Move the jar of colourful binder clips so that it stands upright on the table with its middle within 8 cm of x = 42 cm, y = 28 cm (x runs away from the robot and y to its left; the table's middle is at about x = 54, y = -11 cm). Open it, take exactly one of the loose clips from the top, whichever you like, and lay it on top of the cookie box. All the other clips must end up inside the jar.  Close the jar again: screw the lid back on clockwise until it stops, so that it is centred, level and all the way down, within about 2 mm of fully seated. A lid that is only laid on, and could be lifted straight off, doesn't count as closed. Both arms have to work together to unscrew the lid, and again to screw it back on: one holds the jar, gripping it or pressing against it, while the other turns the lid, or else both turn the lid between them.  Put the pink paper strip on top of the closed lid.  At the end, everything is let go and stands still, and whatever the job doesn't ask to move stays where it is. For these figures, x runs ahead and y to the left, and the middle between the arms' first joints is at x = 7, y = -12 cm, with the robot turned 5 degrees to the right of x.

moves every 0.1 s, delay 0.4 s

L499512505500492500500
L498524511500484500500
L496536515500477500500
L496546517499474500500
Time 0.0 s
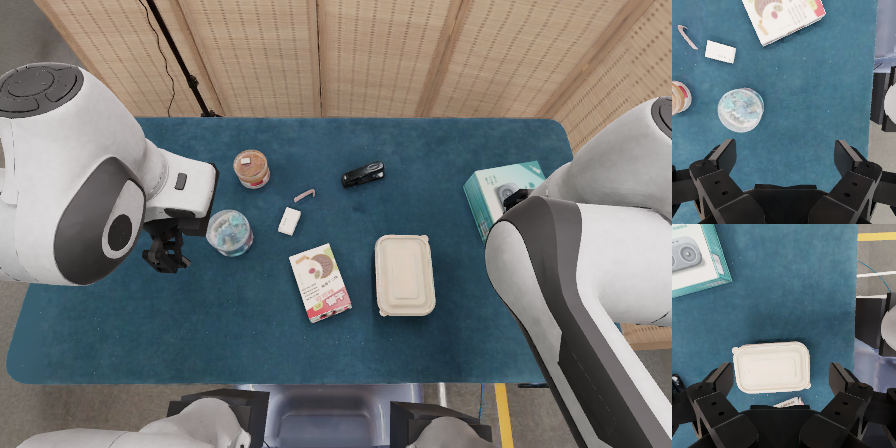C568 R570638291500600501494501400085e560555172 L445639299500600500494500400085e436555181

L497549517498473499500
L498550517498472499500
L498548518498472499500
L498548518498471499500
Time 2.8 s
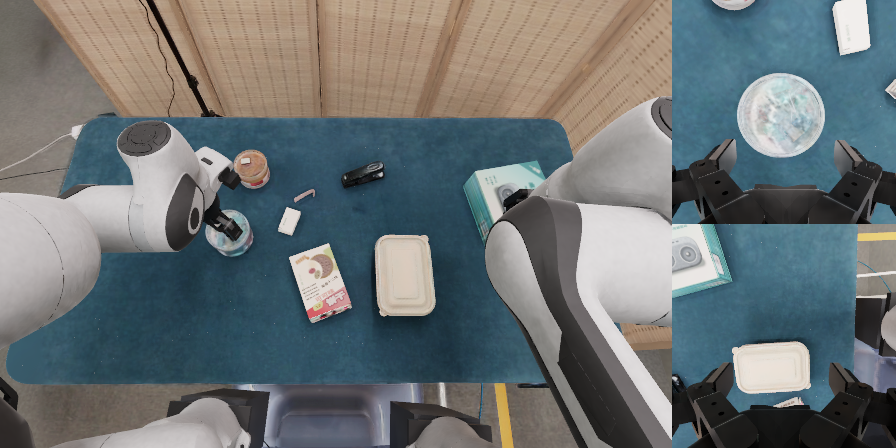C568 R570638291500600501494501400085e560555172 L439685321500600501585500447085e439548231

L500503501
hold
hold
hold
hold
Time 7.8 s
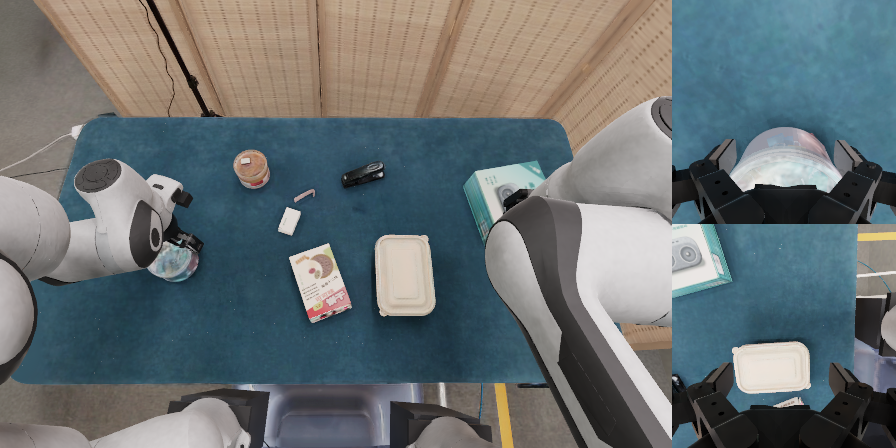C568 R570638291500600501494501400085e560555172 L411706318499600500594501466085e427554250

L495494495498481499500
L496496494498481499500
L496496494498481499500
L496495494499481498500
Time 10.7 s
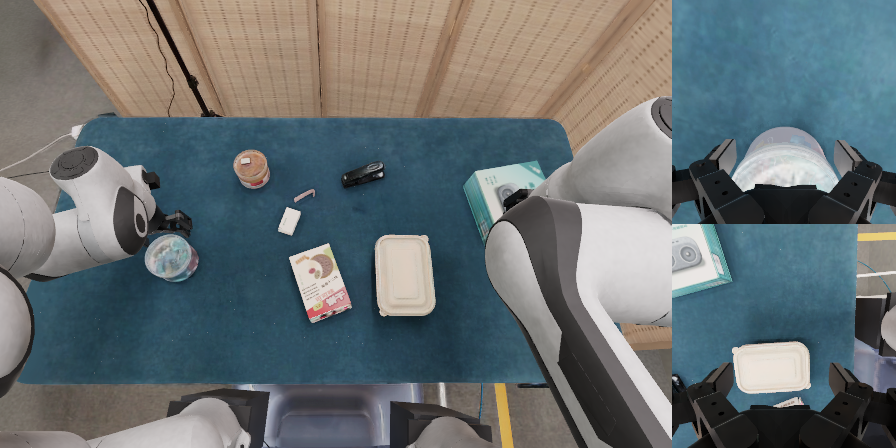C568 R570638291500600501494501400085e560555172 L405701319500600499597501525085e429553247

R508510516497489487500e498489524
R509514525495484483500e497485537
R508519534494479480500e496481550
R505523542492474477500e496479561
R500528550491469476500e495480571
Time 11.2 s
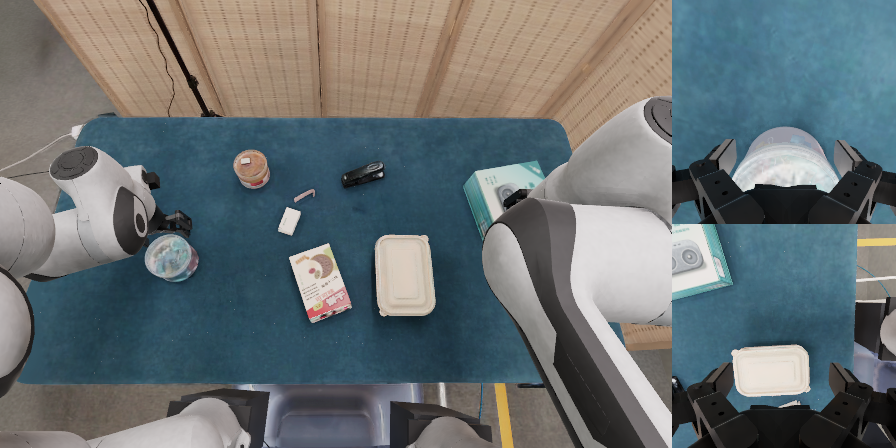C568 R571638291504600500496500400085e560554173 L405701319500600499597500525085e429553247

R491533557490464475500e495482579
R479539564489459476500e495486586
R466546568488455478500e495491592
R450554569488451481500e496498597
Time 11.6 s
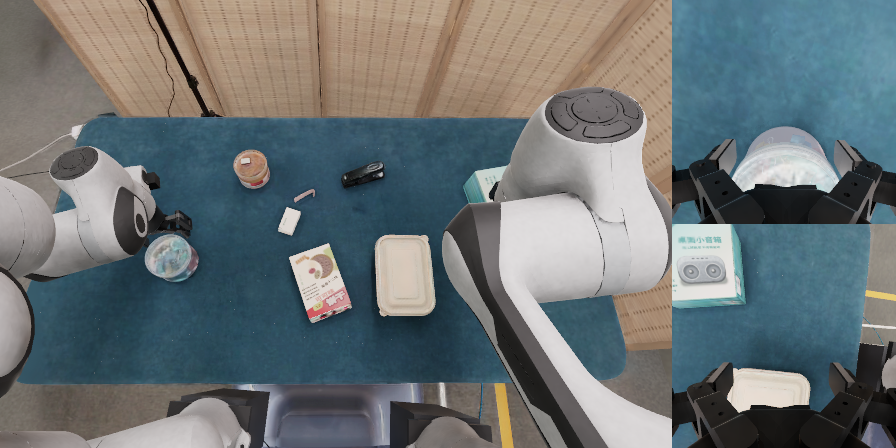C568 R573642298525597499515495401085e558551182 L405701319500600499597500525085e429553247

R433563568487448484500e497505599
R416571562487445488500e497512600
R398578553487443492500e497520600
R422559536490459496500e497518575
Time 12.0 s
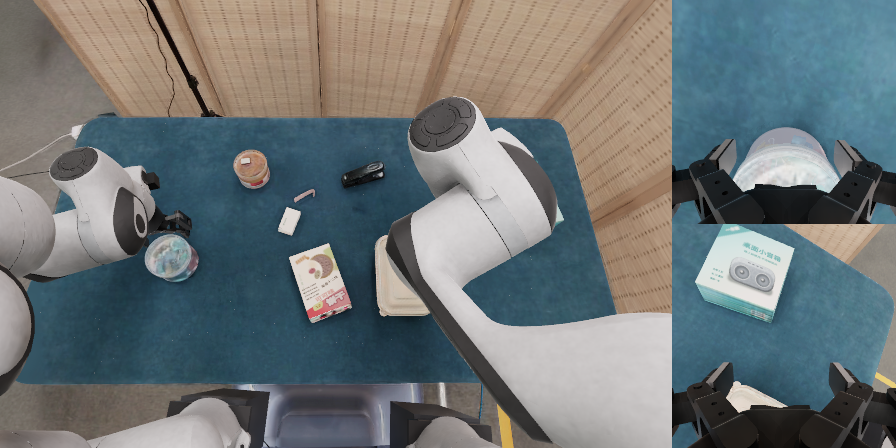C568 R567652314548587507550479416085e557547202 L405701319500600499597500525085e428553247

R411561526490458499500e499524573
R399561519490455502500e501529572
R377566509490448506500e502537577
R404553503492462506500e502531561
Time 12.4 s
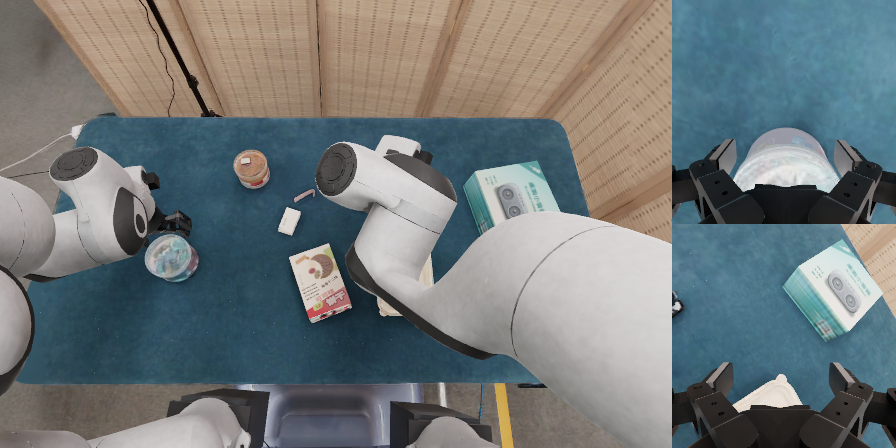C568 R543670329552581527582462457085e555549226 L405701319500600499597500525085e428553247

R397552492491462509500e503537562
R390547483492459512500e504542561
R373542471492454515500e504548563
R404532476493467512500e505540550
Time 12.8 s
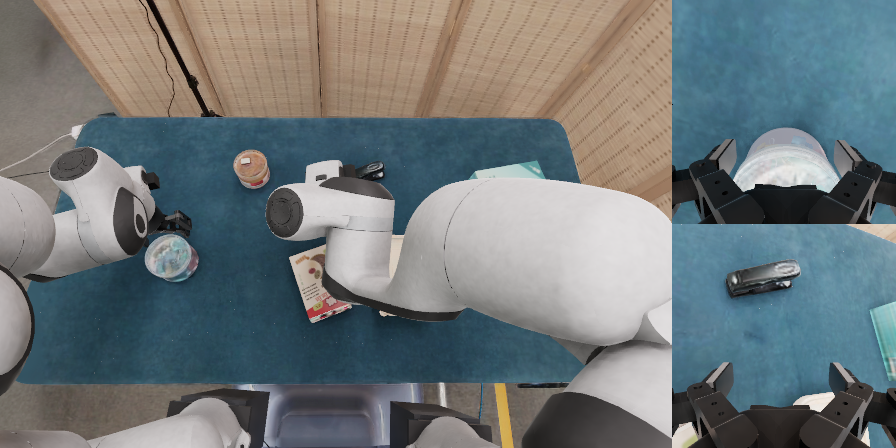C568 R513686331536584541592460501085e553556244 L405701319500600499597500525085e428553247

R405525470493469514500e505544548
R404517467495468516500e506547546
R397509459495466519500e507551546
R400503455495467520500e507553545
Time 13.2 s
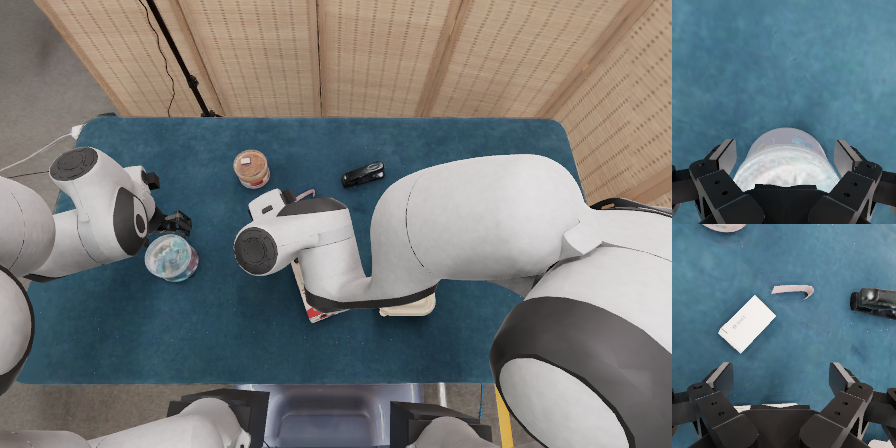C568 R481697324509589545586470541085e553565258 L405701319500600499597500525085e428553247

R410497457496471520500e507553541
R424493464496475519500e508550536
R439491472497480517500e509545530
R454492480497485513500e509539525
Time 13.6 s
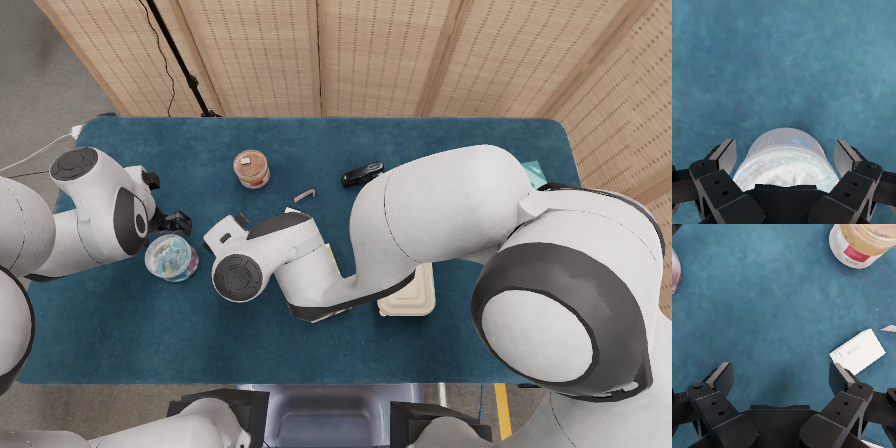C568 R457701314486590542574481564085e552573267 L405701319500600499597500525085e428553247

R469494488498490510500e509531519
R482497494498493507500e508523514
R490499498498496505500
R494500500498497503500
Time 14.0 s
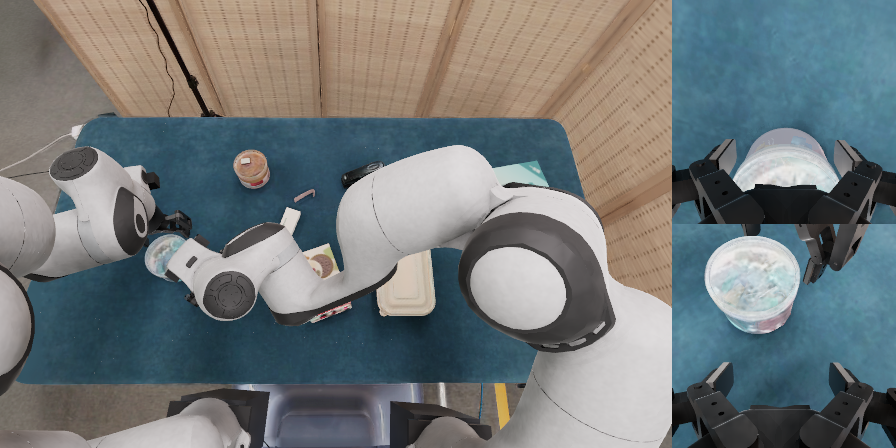C568 R432698299459585532555495583085e552584276 L405701320500600499597500525085e428553247

R496500500499497502500
R496500499499497502500
R496500499499498502500
R497501499
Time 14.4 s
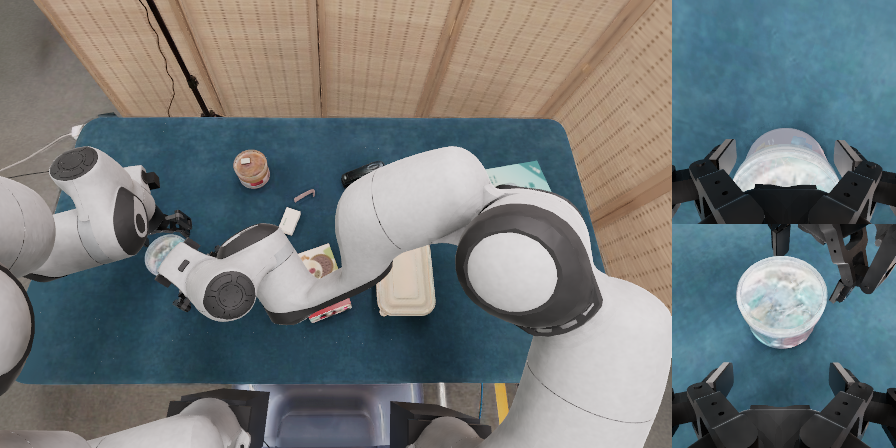C568 R426697297453583529551498586085e552588279 L405701320500600499597500525085e428553247

R498501500
hold
hold
hold
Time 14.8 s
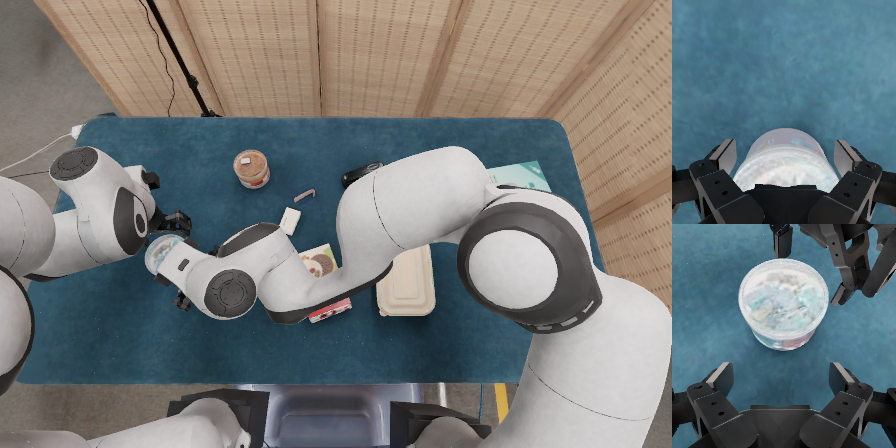C568 R426697297452583529550499587085e553589279 L405701320500600499597500525085e428553247

hold
R495510502500501500500 L501500499500501500500
R491522504500503500500 L501500499500503500500
R486532507500504500500 L501500499500504500500
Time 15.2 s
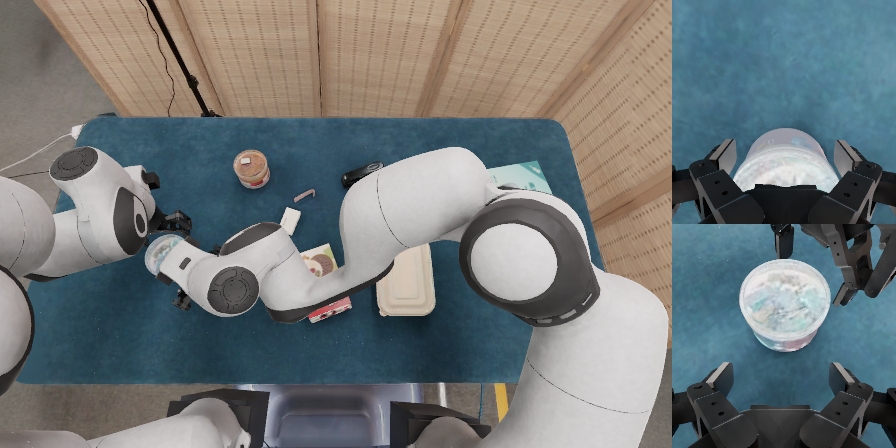C568 R425697297451583527549500587085e554592280 L405701320500600499597500525085e428553247

R483539508500506499500 L501500498500504500500
R485534507500505498500 L500500498500503500500
R483526509500505498500 L500500498500503500500
R482518511500505499500 L500500498500503500500
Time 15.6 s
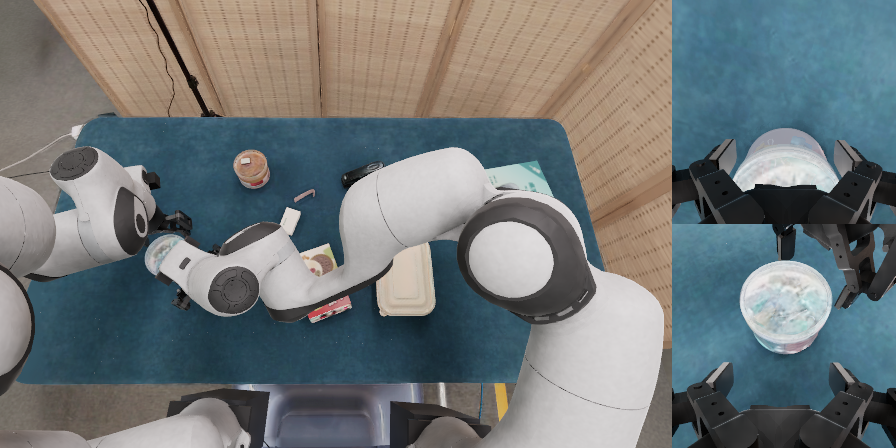C568 R424698298450582527549501587085e553594281 L405701320500600499597500524085e428553247

R483513514501505499500 L501500497
R484511514502505499500 L501501497500503500500
R489509510502504498500 L501500497
R491507509502504498500 L501501496
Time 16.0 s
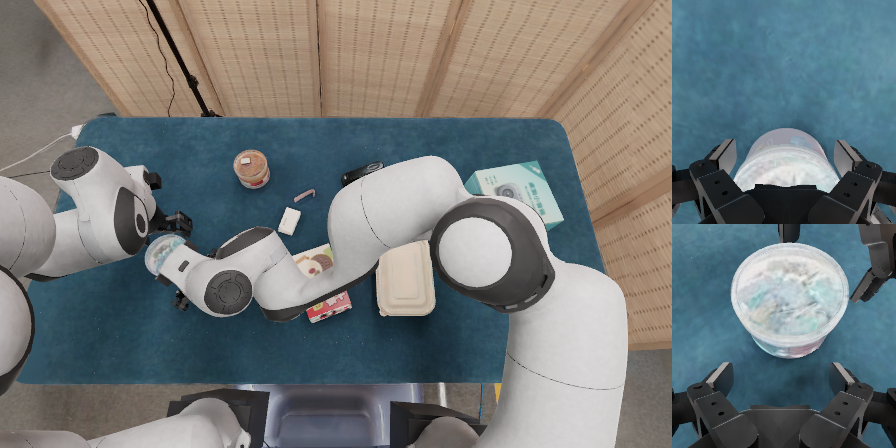C568 R420707299451583527551502586085e549601284 L405701320500600499598500521085e428553247

R492505509501503498500 L501501494
R493503510501503498500 L501502493
R492503510501502498500 L502502493
R492503509501502497500 L501501493
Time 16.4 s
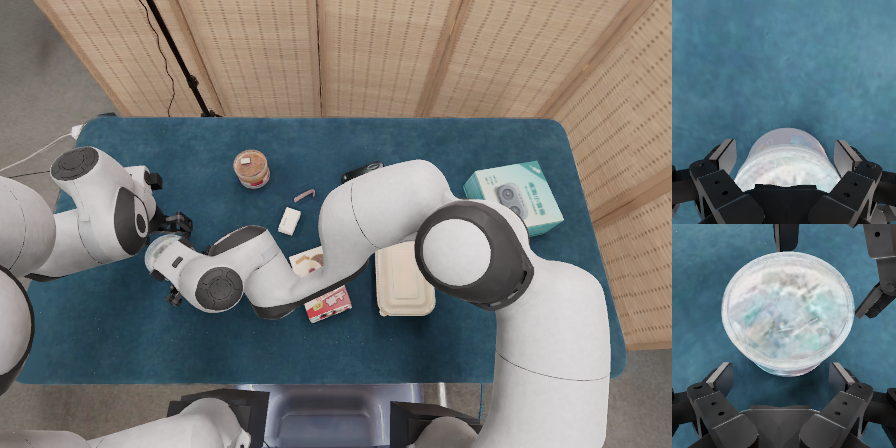C568 R416709301451582528553502585085e546605284 L405702320500600499598500519085e428553247

R493503507501502497500 L501501494
R495504504501502497500 L501500495
R497504503501501497500 L500499497
R499504502501501497500 L500498498
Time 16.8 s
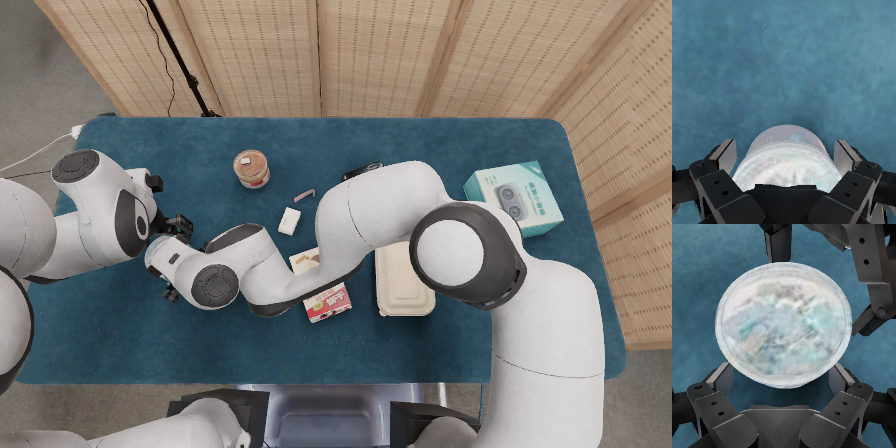C568 R414709304450582529554502584085e545606285 L406702318500600499598500518085e428553247

R499504502501501497500 L501498498
R499504502501502497500 L501498498
R499504502501502497500 L501498498
R500503502 L501498498
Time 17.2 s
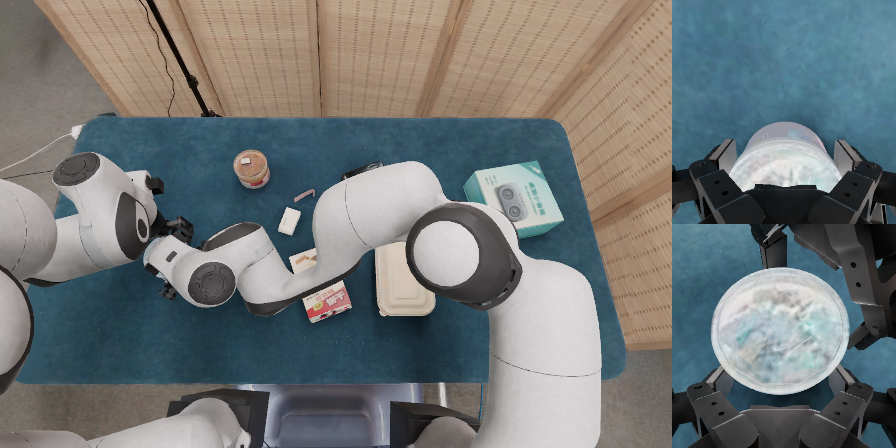C568 R413708304450582530554502584085e544607285 L406703317500600499598500518085e428553247

R500501502 L502498497
R501501502 L502498497
R502501502 L502498497
R502501502 L502498497
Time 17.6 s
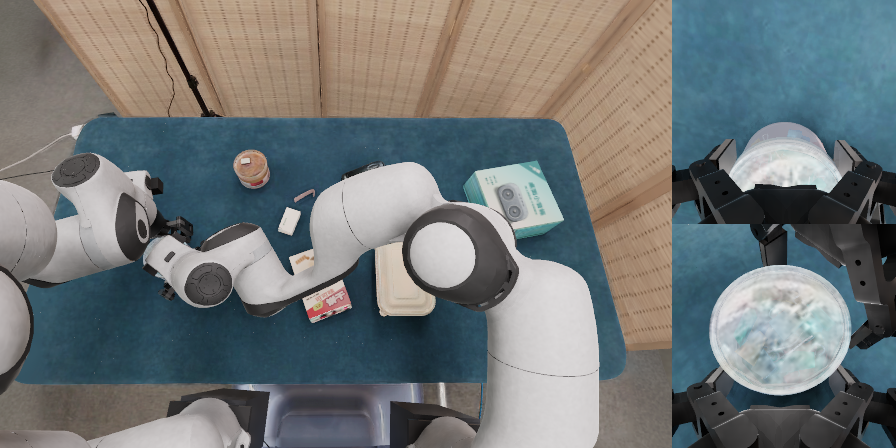C568 R413709304452582530555501584085e543607284 L405703318500600500598500518085e428553247

R502501502 L502499498
R502500502 L502499498
R502501502 L502500498
R502501502 L502500499
R502501502 L502500499
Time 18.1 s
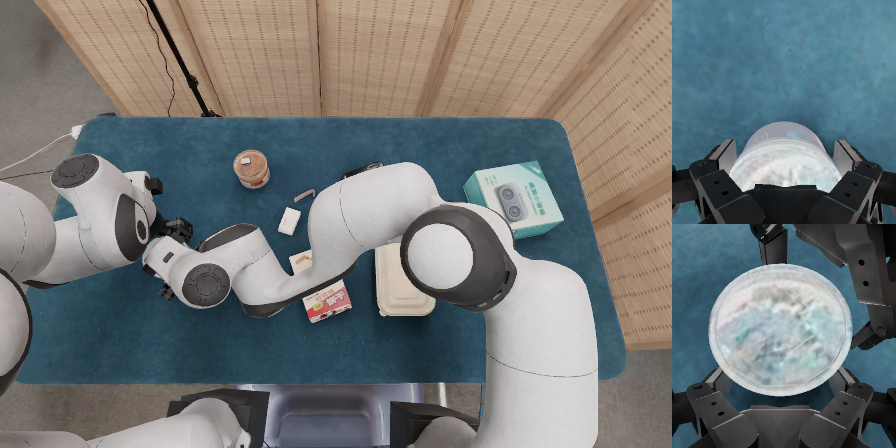C568 R412709304452583530555501584085e542607284 L405702317500600500598500518085e428553247

R502501502 L502501499
R502501502 L502501499
R502501502
R502501502
R502501502
R502501502
R502501502
R500501504500500499491 L502501497500499500493
R498501506500500499491 L503502494500499500493
R498501506501500499492 L504502494500500500495
R498501506501500500493 L504502494500500500495
R497501506501501500493 L502502494499491500495
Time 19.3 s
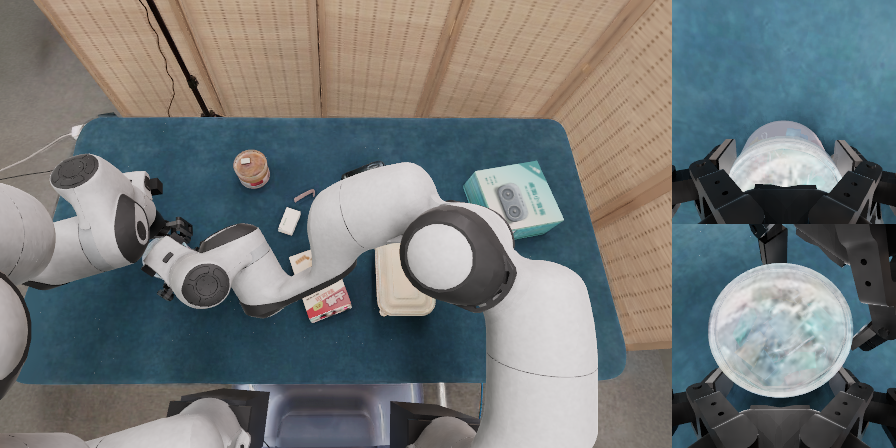C568 R412709304452583530555501584084e542607284 L405702317500600500598500518084e429553246

R497501506 L499501493499483500490
R497501506 L497501492499476499490
R497501506 L497502492499472499490
R497502506 L496502492499470499490
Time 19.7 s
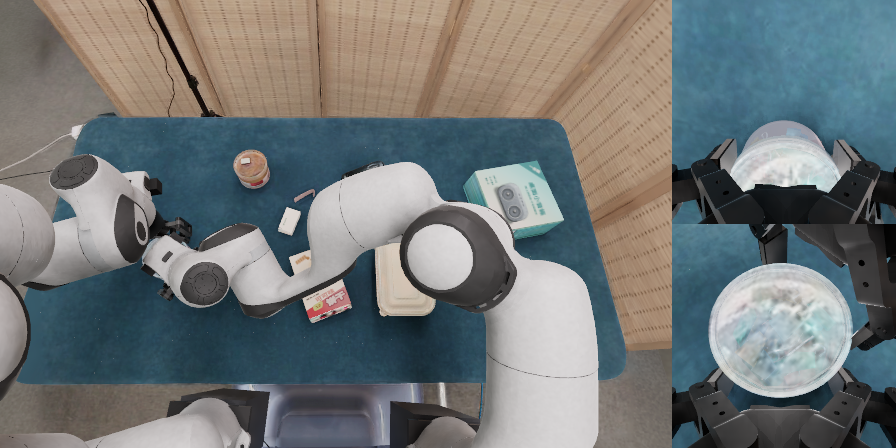C568 R412709304453583530554501584083e542606284 L405702317499600500598500519083e429553246

R497502505 L496502491499469499490
R497502505 L497502491499469499490
R497502504 L497502491499469499490
R497502504 L497502491499469499490
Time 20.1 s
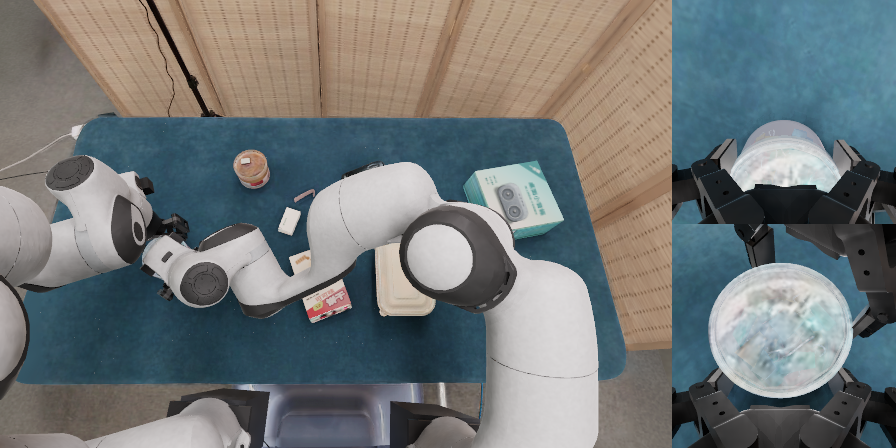C568 R412709304453583530554501584083e542606284 L404702316499600500593501537083e429553246

R498502504 L497502491499469499490
R498502503 L498503491499468499490
R498502503 L498503490500468499490
R498502503 L499503490500468499490
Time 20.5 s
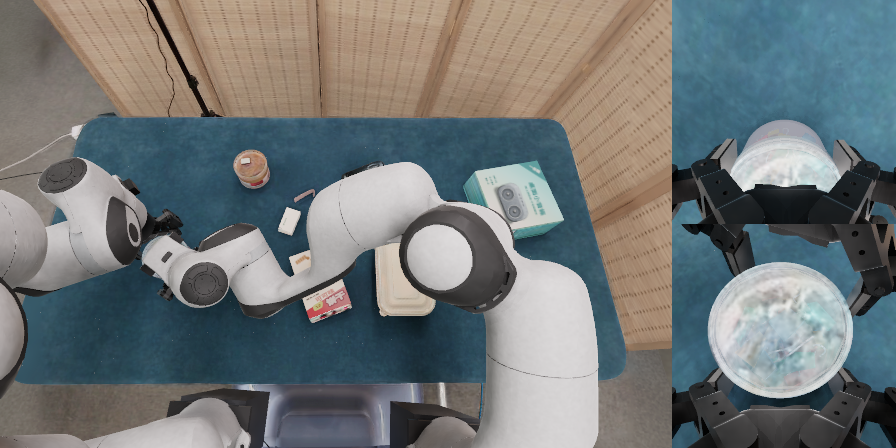C568 R412709304453583530554501584083e542606284 L401702315499600500578501562083e428552245

R498502502 L499503490500468499490
R499502502 L500503490500468499490
R499502502 L500504490500468499490
R499502502 L501504490500468499490
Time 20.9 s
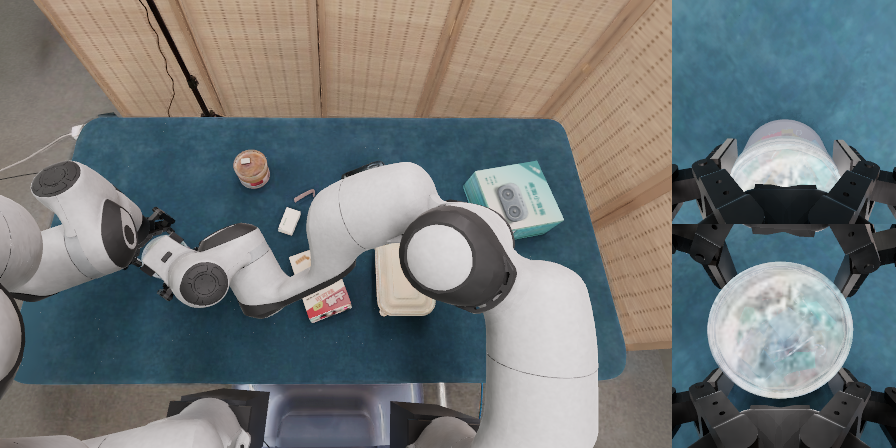C568 R412709304453583530554501584083e542606284 L400701313499600500561500579083e428552245

R499502502 L502503490500468499490
R500502502 L503503490500468499490
R500502502 L503503490500468499490
R500502501 L504503491500470500490
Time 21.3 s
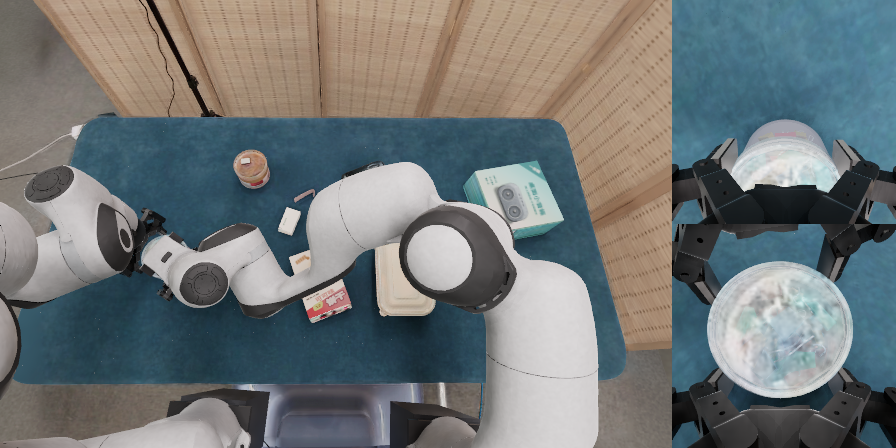C568 R412709304453583530554501584083e542606284 L398701311500600500532500595082e429552243

R500502501 L505503491500471500490
R501504500501501500514 L505503494500479500490
R501507499 L505502496500488500490
R502510498 L504502499500494500490
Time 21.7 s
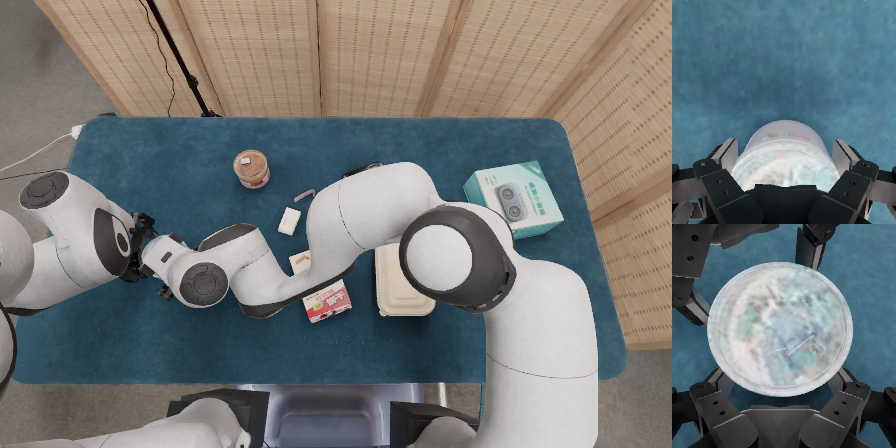C568 R412709304453583530554501584082e542606284 L397701308500600500502500600082e429551242

R501512497 L503502500501497500490
R504510492 L503502501
R507508488 L503502501
R512502485 L502501501
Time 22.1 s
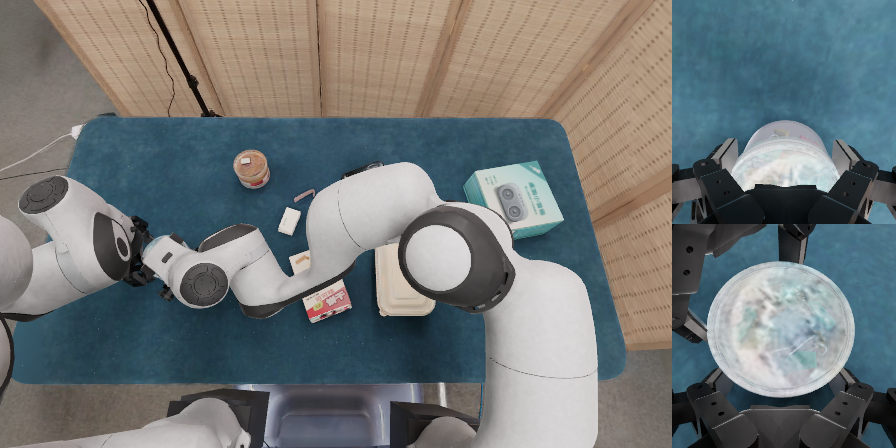C568 R412710304453583530554500584085e542606284 L398702306500600499482501598082e429551241

R516498482 L502501501
R517495482 L501501503
R516489485 L499500505
R514484488 L497500506
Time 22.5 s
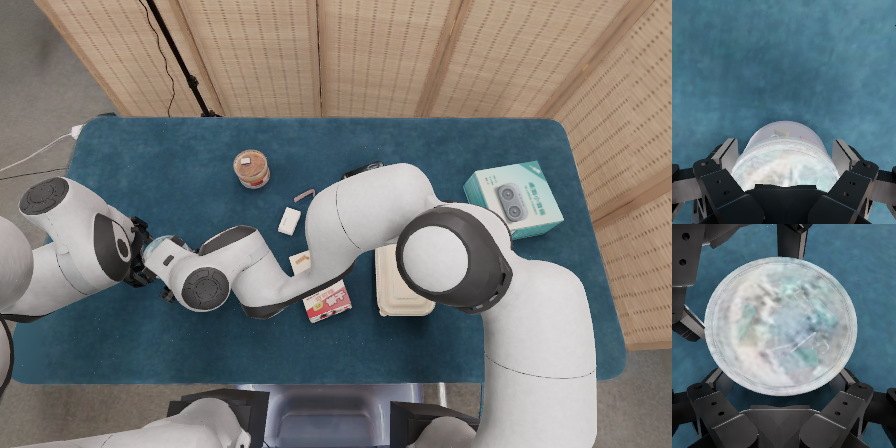C568 R413711304453583531555499584085e541606284 L398702306500600499481501598082e429551241

R513481491 L496499506
R512479493 L495499506
R512477494 L494500504
R512477494 L494500504
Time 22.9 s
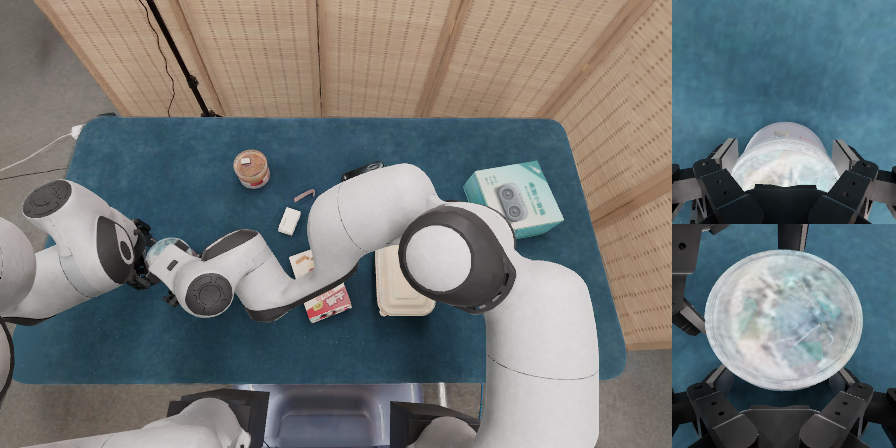C568 R415712302454583531555499583085e542605284 L400702305501600499480501598081e429551241

R513479494 L495500503
R512483493 L495500502
R511486493 L495501502
R510488492 L496501501
